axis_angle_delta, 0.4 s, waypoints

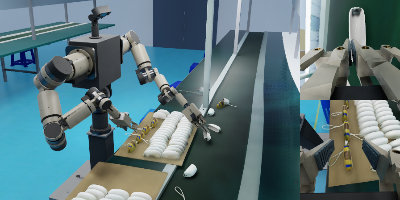R 311 -228 120, 8 71 -70, 100 -5 6, 52. L 661 72 31, 73 -24 -65, -69 -19 -70, 2. Camera 948 -1674 861, -32 88 -34, 94 34 0

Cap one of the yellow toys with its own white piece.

right position: 0.0 0.0 0.0; rotation: 0.19 -0.17 -0.97 0.1; gripper: 5.2
left position: -0.2 -0.2 5.4; rotation: 0.62 -0.02 -0.78 0.7; gripper: 0.0
